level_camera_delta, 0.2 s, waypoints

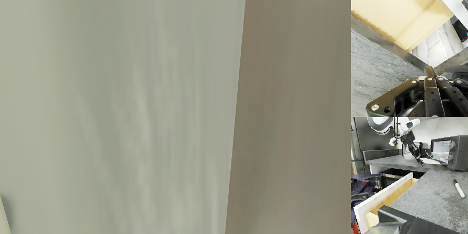R -67 481 768, -35 89 29, -65 -1 -76, 0. Camera 546, 0 47 88, 100 0 0

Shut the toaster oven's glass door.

R489533508496507502500
